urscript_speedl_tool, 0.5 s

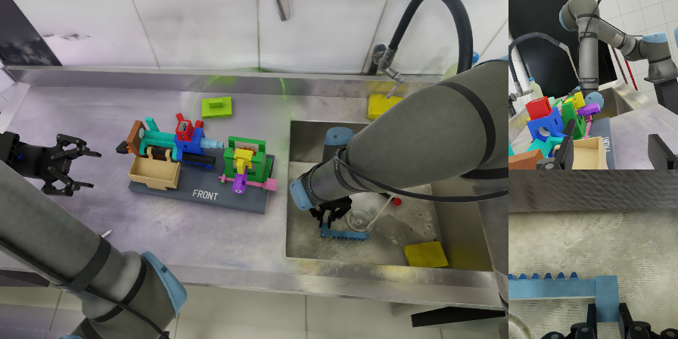R 184 983 338, -6 87 -49, -100 -2 9, 22. L -387 617 345, 99 2 -16, -16 27 -95, 67. Camera 1020, -4 88 48, 100 4 0

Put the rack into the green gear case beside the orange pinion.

speedl(in_tool([0.010, 0.000, -0.019, 0.00, 0.00, 0.00]), a=5) # right
rq_move(254) # right
speedl(in_tool([0.000, 0.000, 0.000, 0.00, 0.00, 0.00]), a=5) # left
rq_move(61) # left
